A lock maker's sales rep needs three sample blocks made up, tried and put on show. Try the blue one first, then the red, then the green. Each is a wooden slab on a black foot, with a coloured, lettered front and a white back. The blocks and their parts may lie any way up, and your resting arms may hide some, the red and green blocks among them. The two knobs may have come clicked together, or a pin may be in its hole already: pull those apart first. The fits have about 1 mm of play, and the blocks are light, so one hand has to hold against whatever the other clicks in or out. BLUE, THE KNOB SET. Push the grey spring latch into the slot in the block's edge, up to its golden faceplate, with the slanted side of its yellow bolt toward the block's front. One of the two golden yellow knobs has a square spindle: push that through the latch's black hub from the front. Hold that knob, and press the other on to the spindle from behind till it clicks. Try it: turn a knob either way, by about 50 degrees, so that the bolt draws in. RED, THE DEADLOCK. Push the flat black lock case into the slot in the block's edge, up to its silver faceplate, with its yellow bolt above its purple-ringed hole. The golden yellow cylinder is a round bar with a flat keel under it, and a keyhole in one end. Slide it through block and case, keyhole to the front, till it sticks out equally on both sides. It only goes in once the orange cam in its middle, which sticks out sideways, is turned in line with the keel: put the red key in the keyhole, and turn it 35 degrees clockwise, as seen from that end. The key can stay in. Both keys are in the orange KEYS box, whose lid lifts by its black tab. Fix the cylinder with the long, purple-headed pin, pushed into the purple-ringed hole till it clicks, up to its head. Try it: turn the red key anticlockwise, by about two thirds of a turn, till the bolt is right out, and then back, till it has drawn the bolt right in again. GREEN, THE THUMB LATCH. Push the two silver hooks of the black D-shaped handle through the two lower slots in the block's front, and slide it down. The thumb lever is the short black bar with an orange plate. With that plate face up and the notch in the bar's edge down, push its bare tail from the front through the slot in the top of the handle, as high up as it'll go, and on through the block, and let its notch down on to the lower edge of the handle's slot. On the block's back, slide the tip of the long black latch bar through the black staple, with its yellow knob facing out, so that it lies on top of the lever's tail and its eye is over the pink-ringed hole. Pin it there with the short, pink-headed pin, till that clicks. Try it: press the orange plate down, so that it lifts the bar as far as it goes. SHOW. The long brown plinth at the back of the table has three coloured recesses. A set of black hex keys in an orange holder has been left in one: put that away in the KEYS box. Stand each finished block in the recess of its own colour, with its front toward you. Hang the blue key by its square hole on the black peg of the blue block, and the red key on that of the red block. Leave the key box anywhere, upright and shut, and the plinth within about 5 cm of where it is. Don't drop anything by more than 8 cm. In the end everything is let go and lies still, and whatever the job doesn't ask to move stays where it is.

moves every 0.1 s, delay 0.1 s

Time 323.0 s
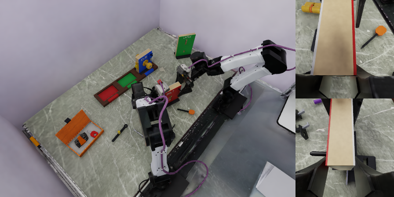C557 R538708392421536451448502585047 L528714389581533549552501414030

R496497501
R497497501
R497497500
R497497500
R498498500
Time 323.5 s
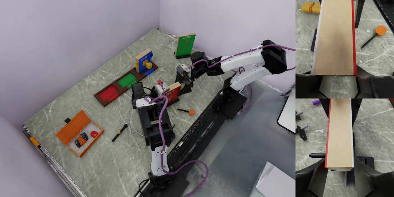C557 R537707392420535452448500586047 L528714389581533549552501414030

hold
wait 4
R500500502
R500500504
R500500503
R500500503
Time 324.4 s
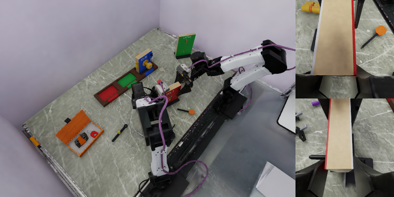C557 R537707392419535452449499586047 L528714389581533549552501414030

hold
hold
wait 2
R500499501500499500460
R500498500500499501460
R500498499500499501466
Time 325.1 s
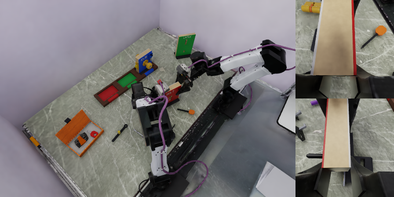C557 R537707393419535452449499586032 L528714389581533549552501414030

R500498499500499500471
R500498499499499500471
R500498499499499500471
R500498499
R500498499
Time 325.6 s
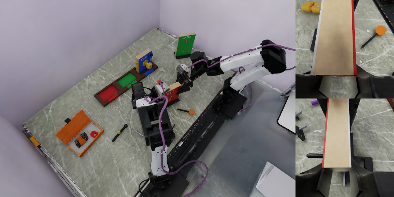C557 R537707393419535452449499586030 L528714389581533549552500415030

R499498499
R499498499
R499498499
R499498500
R499498500
R499498500
R499498500
R499498500
R499498500
R499498500
R499498500
R499498500 L500500501501500500517
R499498500 L500500501501500500517
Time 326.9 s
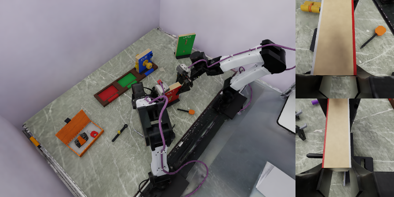C557 R537707393420535452448500586030 L528715389581533549552500415030

R499498500 L500500501501500500516
R498497500
R497497502 L500501498
R497497502 L501501497
R497497502502501502490 L501501498
R498497502 L501501498
R498497502
R498497502
R498497502
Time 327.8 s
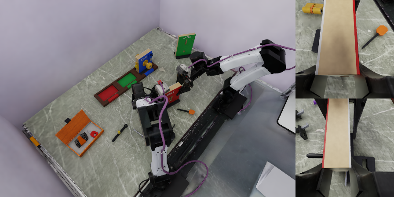C557 R538708392421535450447502585030 L528714389581533549552503414046

R498497502
R498498502
R499498502
R499498501
hold
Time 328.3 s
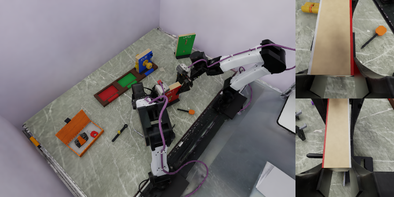C557 R537707393420535452449500586030 L528715389581533549552501414046

hold
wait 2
L496498500
L492497498
L483490493
L473482489
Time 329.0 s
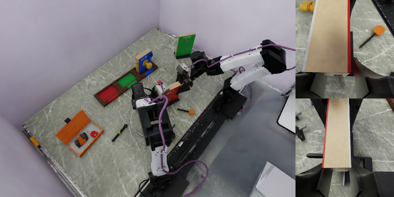C557 R537707393419535452449499586030 L528715387581533548552498414046

L471476489503500501500
L475473488504501501500
L487477490504502501500
L496481494505503501500
L500485497505503501500
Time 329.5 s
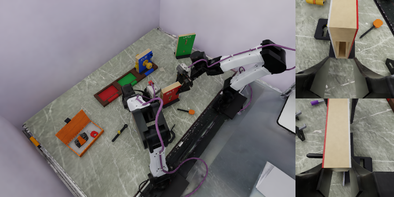C557 R537707393419535452449499586030 L519712384580533549554495416046

L499486500505502502500
L498486503506501502500
L498485504506501502500
L498487504506501502500
L498490503504500502500
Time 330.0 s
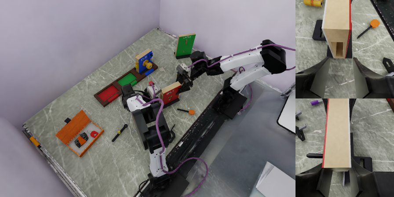C557 R537707393419535452449499586030 L519710383581533548552497415046

L498495502
hold
L499502500
L499503500
L500502500
L500502500
L500502500
L500502500
L500502500
L500502500
L500502500
R500496506500503500490 L500502500
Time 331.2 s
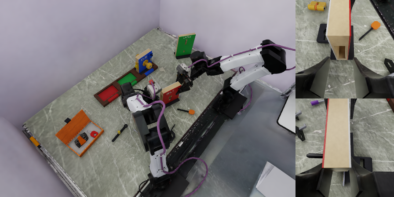C557 R537707393419535452449499586030 L519707383581532549552500415046

R500492512501505500490 L500502500
R502483524502511501490 L499502500
R504477534503516500490 L499502500
R506479535502517499490 L500502500
R508486539502518497490 L501503501498500500540
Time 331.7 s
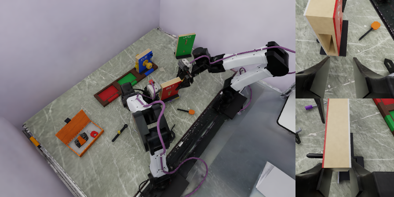C557 R536700399414532460456494590030 L519707383581532549552500415046

R512494541500519495490 L502504502496500501540
R514500542500519493490 L503505502495499501532
R516503544501519494490 L502507504491498501506
R517504545501519494490 L504510506487497502500
R519507547502519494490 L505511508485496502500
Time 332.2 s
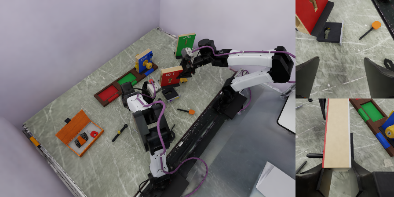C557 R539695414408534480476493597030 L519708384580534550553498416090

R521508547502519494490 L505515507482495502500
R523506546503518494490 L505518505479493502500
R525506546503518494490 L504518505478493502500
R527506544504518494490 L505517505478492503500
R529506543503517494490 L505517505477491504500
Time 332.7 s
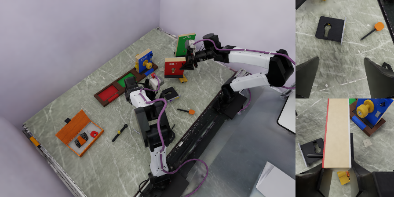C557 R546696432408539503500492600030 L520710388576545547558486420090

R528507537503515494490 L505517504478491504500
R525506531502513494490 L505518505477489504500
R522506525502511495490 L505519506475487505500
R515506515501507496490 L506519506474485506500
R511506509500504496490 L506519507473484507500
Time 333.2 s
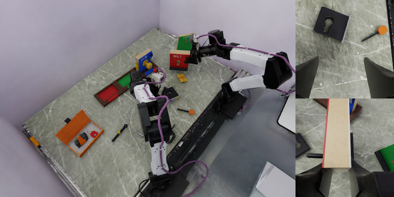C557 R554697444412542520517488598030 L522713391568559544567472432090

R506506504500502497490 L506518506474482508500
R505505503499502497490 L506518505474481509500
R505505503 L506518504475480510500
R505505503 L506517505476479511500
R504504503 L506517505478478511500
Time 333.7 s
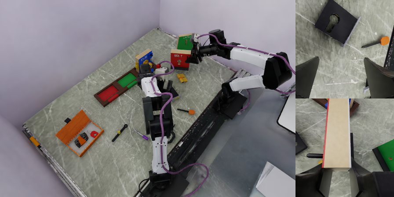C557 R556697445413544522518488598030 L525717395555575538581464454090

R503503502 L505516505479477512500
R501502501 L505515505480476513500
L505514506482475514500
L506514506484474514500
L506514505485474515500
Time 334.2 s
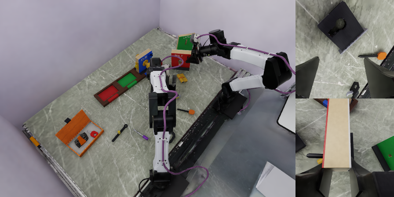C557 R556698446414545523519488597030 L529719399536587533593468483090

L505512506487473515500
L505511507489473516500
L504510506491473516500
L503510505492475515500
L501509503494479513500
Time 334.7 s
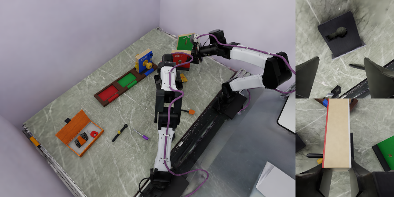C557 R557698446414545523519488597030 L534720403514594530597482513090

L499509502495481512500
L498509501496483512500
L499507503498484512500
L500507502498487511500
L500507501498489510500
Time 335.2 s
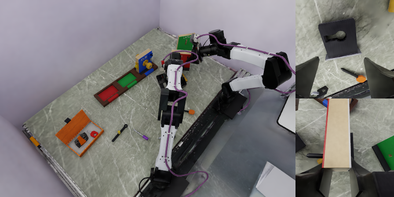C557 R557698446414545523519488597030 L536721405499596529594491532090

L498507501499490509500
L496507500498492508500
L495508499498495507500
L495507500498497506500
L495508499498498506500
